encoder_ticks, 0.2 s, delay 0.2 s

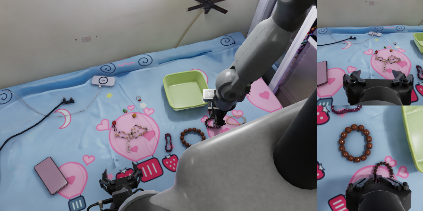R joints 36 69 -132 100 102 -20 6, 354 -196 17, 0 0 -100, 90 -44 0, 7. L joints 111 -75 -32 -125 -9 20 0, 302 218 130, 81 -11 -57, -13 -99 1, 89. Camera -52 227 1041, 49 -21 -85, -39 -92 0
2461,2837,546,3185,3209,1821,2121,7,3312,1198,1681,626,1941,2270,2049,89

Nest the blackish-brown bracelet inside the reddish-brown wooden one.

2557,2843,580,3299,3279,1775,2169,0,3312,1198,1681,626,1941,2270,2049,89
